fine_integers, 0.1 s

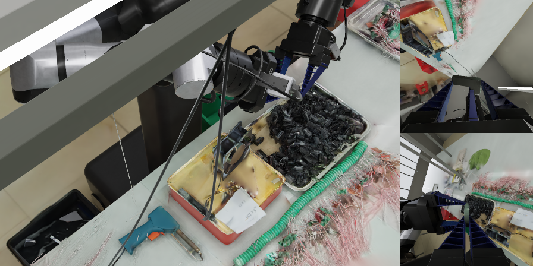R 349 -36 415, 33 71 -63, 33 -71 -62, 10. L 344 -3 393, 34 -71 -62, 88 1 47, 70. Camera 717 -630 1227, -42 40 -82, 69 72 0
34883,-3623,41513,-22986,-2404,-5700,953,34438,-295,39285,17407,14306,-2630,6986

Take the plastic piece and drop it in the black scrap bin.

34907,-3625,41492,-23008,-2403,-5709,0,34468,-297,39265,17423,14303,-2596,3484
